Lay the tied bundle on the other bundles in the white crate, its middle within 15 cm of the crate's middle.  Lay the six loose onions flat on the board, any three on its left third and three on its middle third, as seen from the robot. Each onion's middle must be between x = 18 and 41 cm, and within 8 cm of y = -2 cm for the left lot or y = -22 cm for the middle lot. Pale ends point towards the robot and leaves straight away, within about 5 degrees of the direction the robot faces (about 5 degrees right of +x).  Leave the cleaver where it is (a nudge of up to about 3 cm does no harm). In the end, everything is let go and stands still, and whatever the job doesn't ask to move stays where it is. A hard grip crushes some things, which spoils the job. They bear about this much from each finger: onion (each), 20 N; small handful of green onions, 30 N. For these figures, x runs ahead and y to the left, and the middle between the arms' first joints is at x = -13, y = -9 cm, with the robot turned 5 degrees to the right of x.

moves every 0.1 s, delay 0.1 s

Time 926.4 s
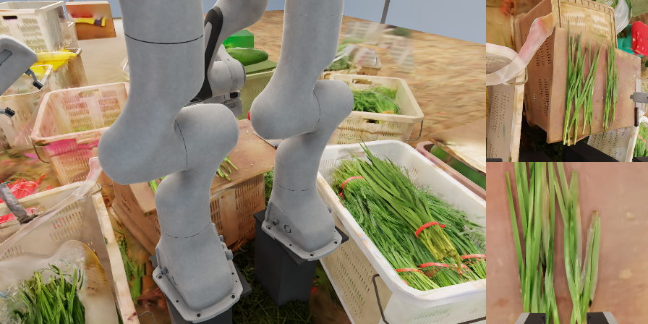C534 R476621487500600500588500547025e523488422 L373567418547582533567443547079e457486364

R485448482
R485449483500499500500
R485448484
R484447484499499500500
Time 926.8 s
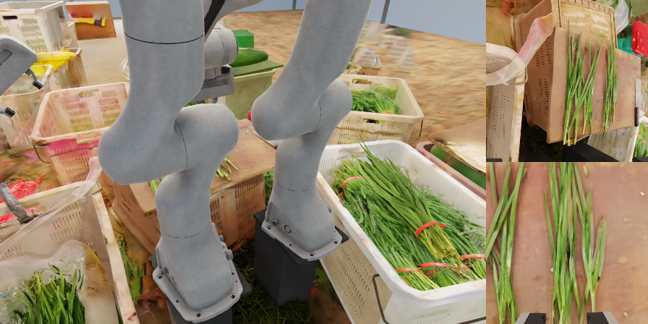C534 R469599481500600501588500548025e533485403 L373567418547582533567443547079e457486364

R484448483
R484448484499498500500
R484448483
R491470490
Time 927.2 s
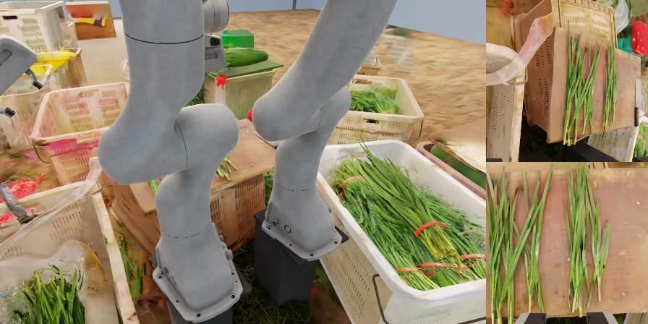C534 R464579475500600500587500550025e540486392 L373567418547582533567443547079e457486364

R497492497
R500507502
R499503502
hold
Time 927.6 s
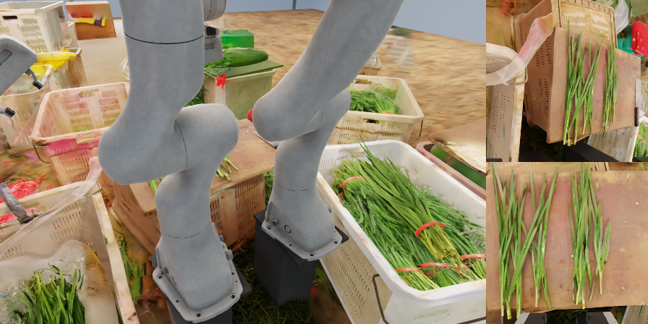C534 R462572473500600500587500550025e542487389 L373567418547582533567443547079e457486364

hold
hold
hold
hold
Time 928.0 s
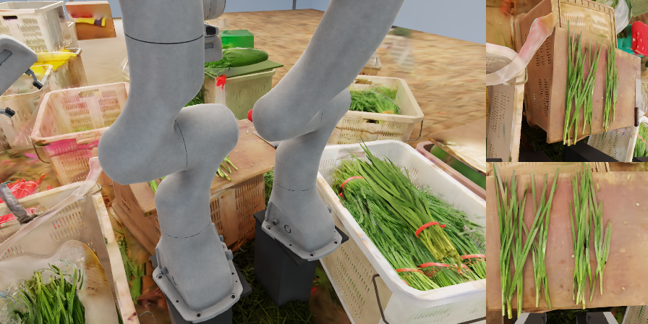C534 R462572472500600500587500550025e542487389 L373567418547582533567443547079e457486364

hold
hold
hold
hold
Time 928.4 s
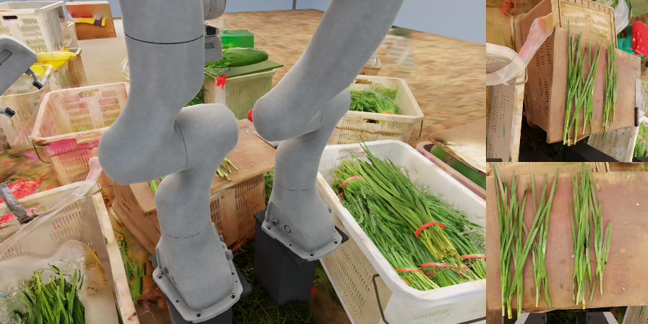C534 R462572472500600500587500550025e542487389 L373567418547582533567443547079e457486364

hold
hold
hold
hold
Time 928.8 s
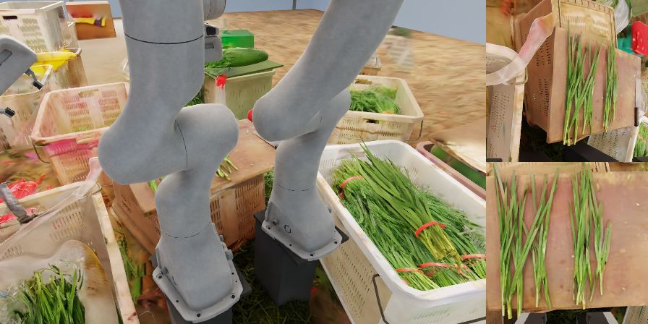C534 R462572472500600500587500550025e542487389 L373567418547582533567443547079e457486364

hold
hold
hold
hold
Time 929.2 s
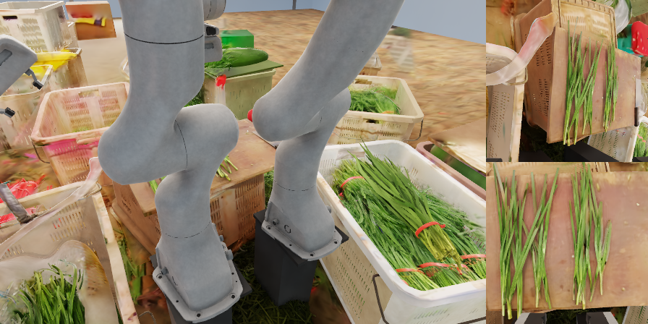C534 R462572472500600500587500550025e542487389 L373567418547582533567443547079e457486364

done
